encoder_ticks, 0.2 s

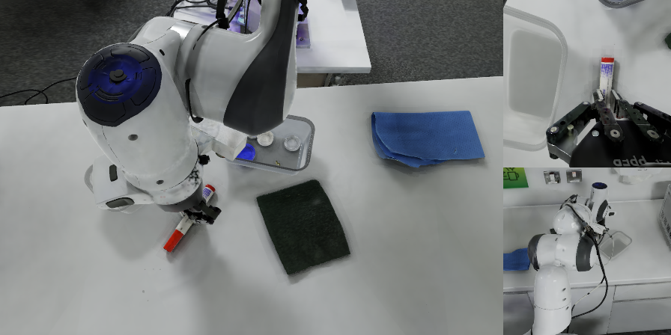R joints -4 32 -12 -93 9 123 12, 661 -165 18, -2 -1 -100, 51 86 -1, 17. Camera 845 -60 552, -46 0 -89, 0 100 0
2006,2409,1908,993,2145,3446,2183,17

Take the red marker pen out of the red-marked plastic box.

2005,2402,1910,974,2145,3463,2170,34
